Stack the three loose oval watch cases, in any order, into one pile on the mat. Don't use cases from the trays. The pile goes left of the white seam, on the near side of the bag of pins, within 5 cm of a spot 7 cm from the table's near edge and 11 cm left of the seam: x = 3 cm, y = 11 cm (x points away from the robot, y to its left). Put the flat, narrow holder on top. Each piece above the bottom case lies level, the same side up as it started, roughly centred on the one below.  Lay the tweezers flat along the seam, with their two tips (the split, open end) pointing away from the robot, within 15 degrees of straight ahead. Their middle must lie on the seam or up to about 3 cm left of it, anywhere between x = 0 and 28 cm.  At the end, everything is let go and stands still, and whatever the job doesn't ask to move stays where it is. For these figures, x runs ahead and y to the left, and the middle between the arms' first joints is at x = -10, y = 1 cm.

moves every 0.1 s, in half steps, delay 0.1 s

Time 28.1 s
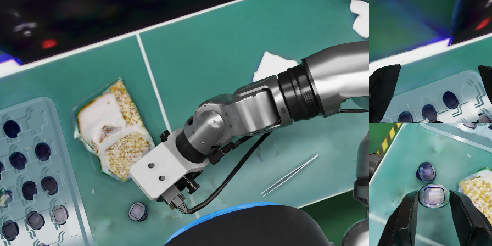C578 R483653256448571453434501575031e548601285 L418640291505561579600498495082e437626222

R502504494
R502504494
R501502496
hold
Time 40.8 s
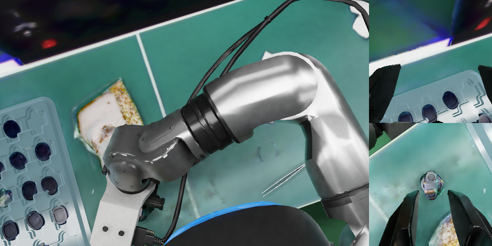C578 R478654251493593464403502523031e522597280 L418640291505561579600498495082e437626222

R524438558497464501500
R523438560499462502500
R523438562499462502500
R514458542499476502500
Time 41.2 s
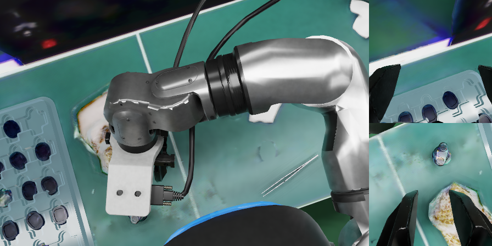C578 R483643262501592462400503503032e528593282 L418640291505561579600498495082e437626222

R505478518499490502500
R499492504e497488497
R497496501
hold
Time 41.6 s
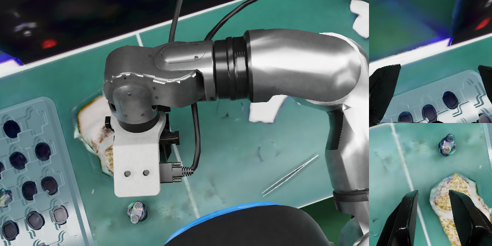C578 R484639265504593462400502495032e529591282 L418640291505561579600498495082e437626222

hold
hold
hold
hold
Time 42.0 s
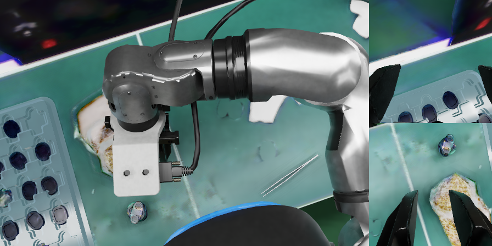C578 R484639265504592462400502496032e529591282 L418640291505561579600498495082e437626222

hold
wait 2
R502500501504496501500e500498500
R508508500508486500500e502498501
R518520502514470502500e504500501
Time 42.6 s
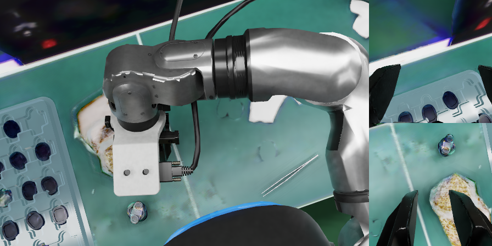C578 R484639265504593462400502495032e529590282 L418640291505561579600498495082e437626222

R531532501520454504500e508500502
R542540499523440505500e511502504
R556546495524426503500e513502504
R568550490521414500500e513504504
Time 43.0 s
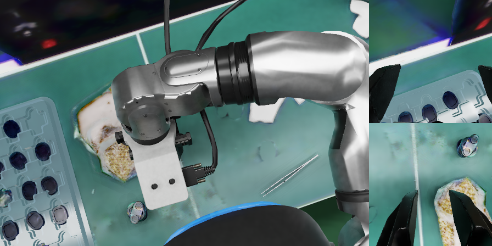C578 R490644266510596475405501468032e530590282 L418640291505561579600498495082e437626222

R582552486516404497500e515506505
R596550482511398493500e517506505
R608546482505394489500e517506505
R618540485499394483500e517506505
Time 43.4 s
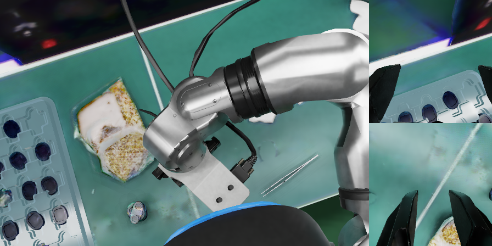C578 R503652264519598493437507423032e533591283 L418640291505561579600498495082e437626222

R623532490495396477500e517506505
R621522494491402474500e515506505
R615514500489410474500e516506503
R604508503489422474500e514506502
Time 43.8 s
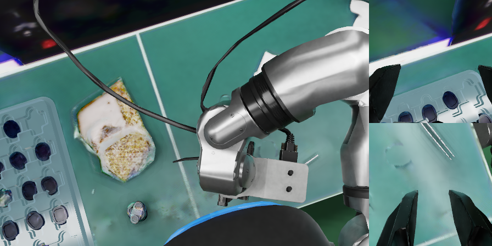C578 R522656263530595506493509401032e536591283 L418640291505561579600498495082e437626222

R588504507491434476500e511506504
R569502507491450481500e510506503
R549502505494468486500e508506502
R529502501497484491500e504504501
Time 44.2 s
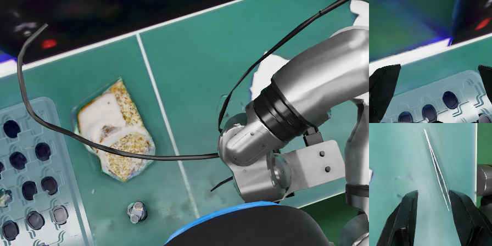C578 R535656264537592515529503404032e538591284 L418640291505561579600498495082e437626222

R518504497497494495500
R512504495
R510504495
R510502495497498495500
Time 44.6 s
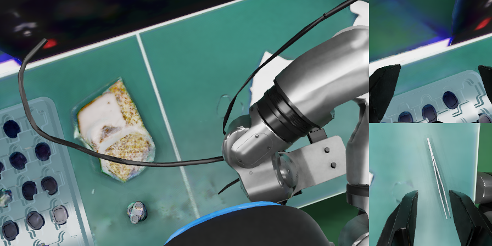C578 R536656265538591516533503406032e538591284 L418640291505561579600498495082e437626222

R510504495497498495500
R508502494
R505502497
hold
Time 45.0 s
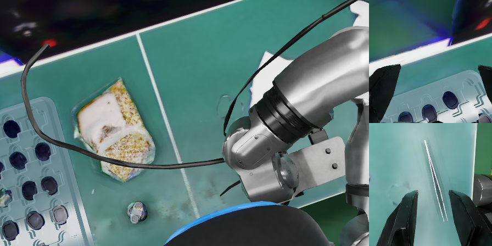C578 R538657264539591515534501406032e538592284 L418640291505561579600498495082e437626222

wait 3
R504510499500494500500
R511522499500486500500
R515528500500482500500
R510522501501486503500
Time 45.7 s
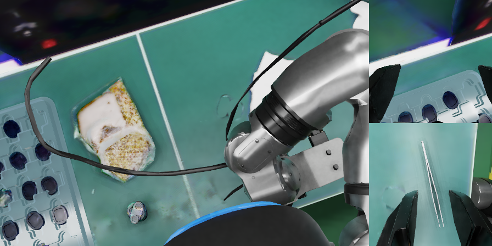C578 R539659263539591516538500408032e538594284 L418640291505561579600498495082e437626222

R505522504501490503500
R504526501502494501500
R501522503
R501516504
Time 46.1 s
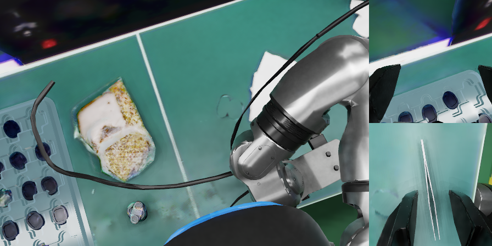C578 R540663263538591518543499410032e538599285 L418640291505561579600498495082e437626222

R499512504
R499510502
R499506502
R499502502500498500468
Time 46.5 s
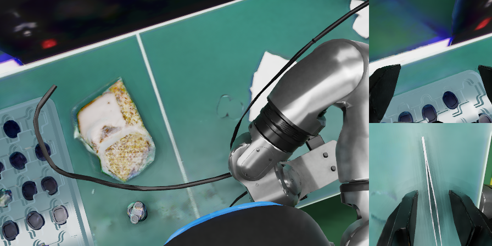C578 R540666263538591519544500410032e538601285 L418640291505561579600498495082e437626222

R499502502500498500468
R500500500499500502482
R499500502501500503495
R500490500500500500495
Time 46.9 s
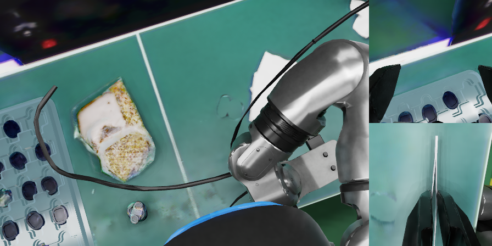C578 R541666263538591519544500410006e538601285 L418640291505561579600498495082e437626222

R498478499500500500495
R487460500500512500495
R475448499498524499495
R468444496498532499495
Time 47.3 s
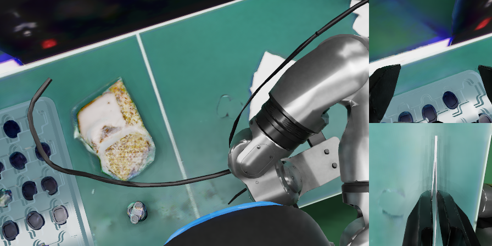C578 R539661265538591519541502409006e538597284 L418640291505561579600498495082e437626222

R466444496496534499495
R477464495496524501495
R489482495496512501495
R497494495
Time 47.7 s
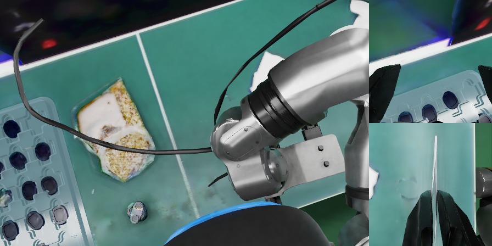C578 R534654265540590513527502404006e536588283 L418640291505561579600498495082e437626222

R499496497
R498496499
R498496499
hold
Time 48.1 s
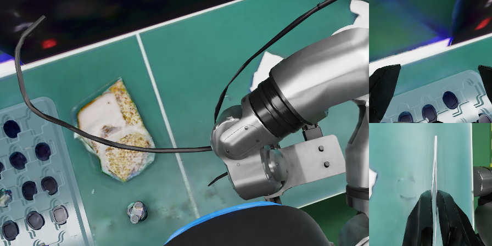C578 R534653265541591512526501403006e537588283 L418640291505561579600498495082e437626222

hold
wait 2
R493502496499508502495e498502499
R476506490500526506495e499506502
R451512483498552512495e499514504
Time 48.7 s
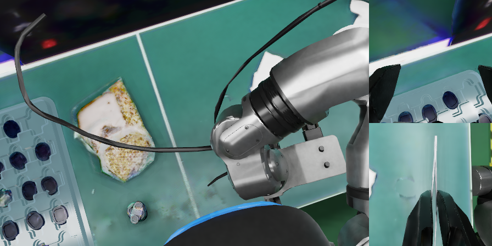C578 R533653264540591510523501403006e537588283 L418640291505561579600498495082e437626222

R427516479500576515495e498522506
R409516484500596515495e498526506
R399514496500612513495e498528506
R396508509498622506495e501530504
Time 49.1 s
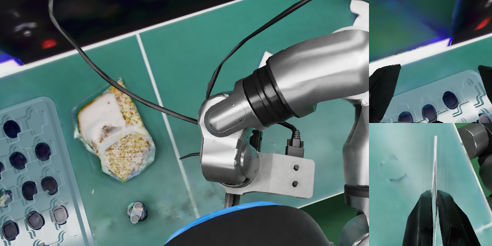C578 R524655261535594495485500401006e537591283 L418640291505561579600498495082e437626222

R403504522496622499495e501530504
R416500528492614493495e499530504
R434498530490600491495e501524503
R452496527490580491495e501520503
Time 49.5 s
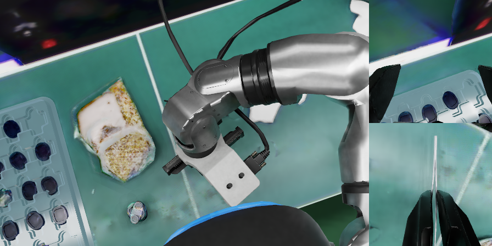C578 R506657264521593470419499441006e537597284 L418640291505561579600498495082e437626222

R469496518492552493495e500512500
R482496509495526496495e498506499
R491496503498508499495
R496498501
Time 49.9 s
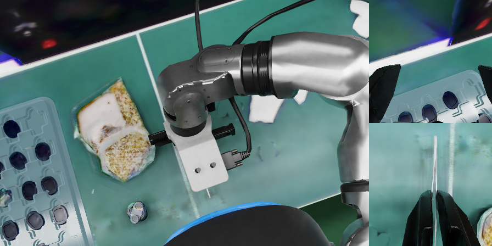C578 R502657267515591461406501467006e537599284 L418640291505561579600498495082e437626222

R496498499
R496498499
R496498499
hold
hold
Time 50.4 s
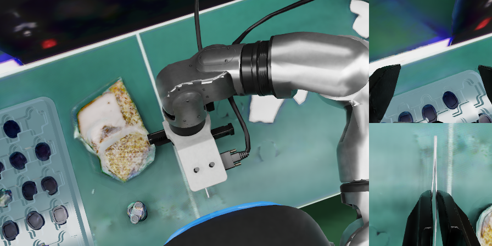C578 R501657267515591460405501468006e537599284 L418640291505561579600498495082e437626222

hold
hold
R490508497
R483516495
R479522493
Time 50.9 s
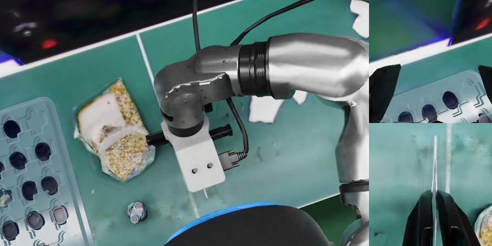C578 R501657267515591460405501468006e536599284 L418640291505561579600498495082e437626222

R482520498502498501495
R481522500
R481524500e473506494
R487520500e477502493
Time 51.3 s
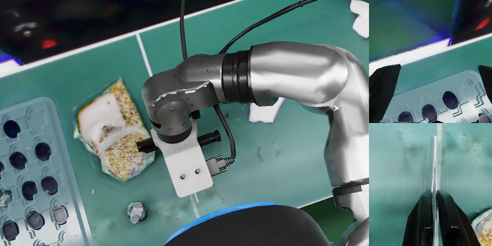C578 R497661265515590460406501466006e532603283 L418640291505561579600498495082e437626222

R495518503
R497516501
R497514501
R503512503
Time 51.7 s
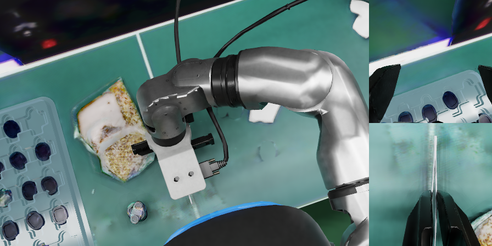C578 R495664264515590460406501467006e529603283 L418640291505561579600498495082e437626222

R503508503503498499516
R503506503503498499516
R503504503502498501512
R503504503
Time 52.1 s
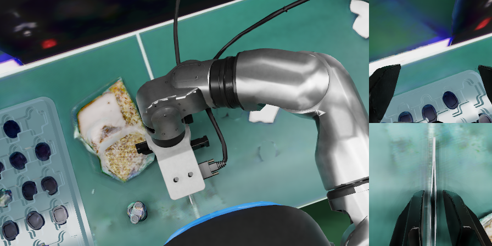C578 R495665265515590460406501466019e529604282 L418640291505561579600498495082e437626222

R503490503
R503476503
R520442508501500498539
R535414515500500500539
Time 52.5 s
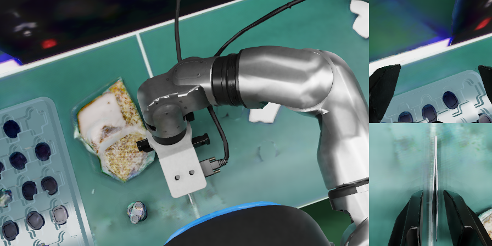C578 R496663266515591461406501466028e530602283 L418640291505561579600498495082e437626222

R545400516498500499525
R547400511496496501506e548422494
R529436501e526446491
R516476495
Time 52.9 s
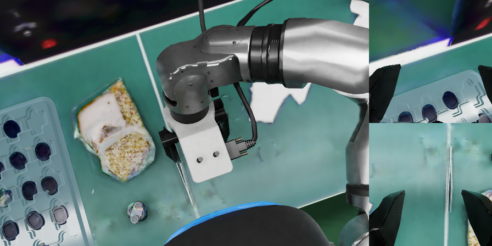C578 R502647270514591462405501467059e538591284 L418640291505561579600498495082e437626222

R506500494
hold
hold
hold
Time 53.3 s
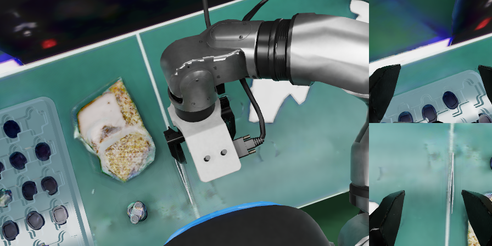C578 R504644269515590460406501466059e539588283 L418640291505561579600498495082e437626222

hold
hold
hold
hold
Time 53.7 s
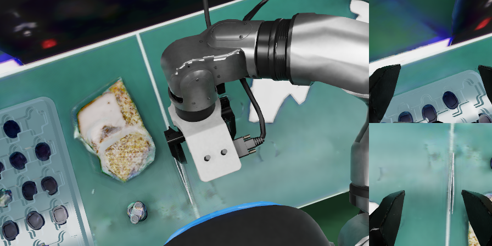C578 R504644269515590460406501466059e539588283 L418640291505561579600498495082e437626222

hold
hold
hold
hold
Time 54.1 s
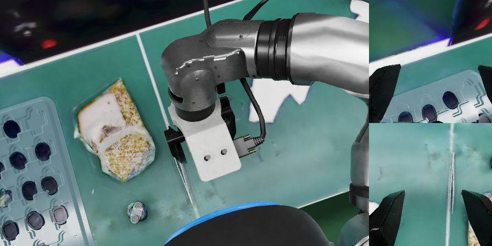C578 R504644269515590460406501466059e539588283 L418640291505561579600498495082e437626222

hold
hold
hold
hold
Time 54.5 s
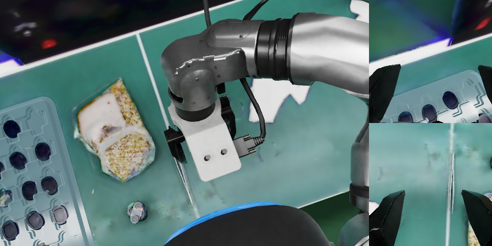C578 R504644269515590460406501466059e539588283 L418640291505561579600498495082e437626222

done
